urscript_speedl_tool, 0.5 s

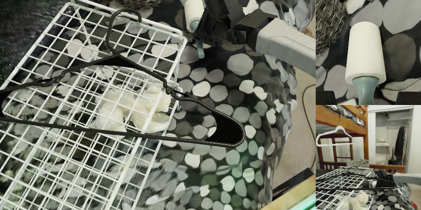R 117 700 547, -25 68 69, 89 44 -10, 20. Camera 1074, 0 91 42, 100 0 0

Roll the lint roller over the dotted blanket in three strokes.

speedl(in_tool([0.034, 0.115, -0.041, 0.03, -0.05, -0.02]), a=5)
rq_move(255)
